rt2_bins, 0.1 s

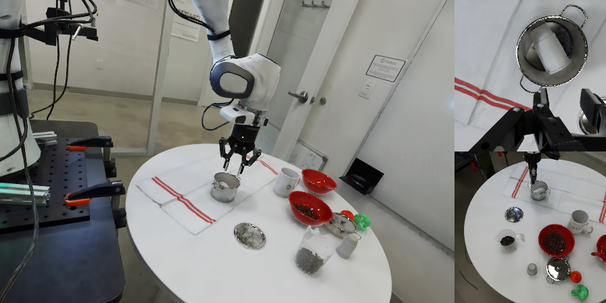R 551 -26 136, 0 0 -100, 75 -66 0, 39. Camera 132 -523 490, 55 72 -42, 84 -48 26

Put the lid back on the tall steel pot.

0 129 124 126 128 128 125 123
